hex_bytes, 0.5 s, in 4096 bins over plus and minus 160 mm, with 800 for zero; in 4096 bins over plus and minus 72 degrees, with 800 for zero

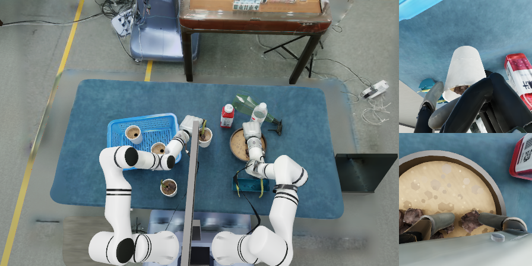R 216 1266 493, -14 99 -1, -9 0 100, 32, tips -6 98 119, -19 121 148, -21 81 87, -36 80 73, -52 81 66. L -11 1160 464, 50 86 -14, 28 0 96, 71, tips 5 79 136, 16 141 148, 23 71 93, 31 80 72, 46 87 62. Camera 1314, -1 93 38, 100 2 0

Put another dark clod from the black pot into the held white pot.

7EE8137F77FA7FD7FF9A7800800800800800800800800800800800800800800800800800800800800800878800800800800800800800800800800800800800800800
